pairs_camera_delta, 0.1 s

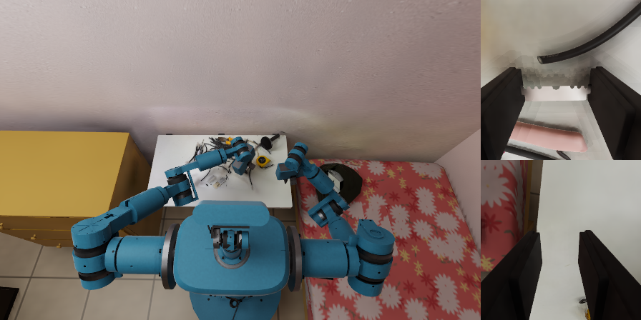R 238 100 1298, -1 49 87, -98 15 -9, 24. L 38 44 1414, 18 41 89, -53 80 -26, 41. Camera 1274, 1 -49 -87

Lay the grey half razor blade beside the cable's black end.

R: position x=+2 y=-1 z=+0 rotation rx=-0.1 ry=+0.1 rz=-0.1 grip=-1 | L: position x=+0 y=+1 z=+1 rotation rx=-0.1 ry=+0.2 rz=+0.0 grip=-3
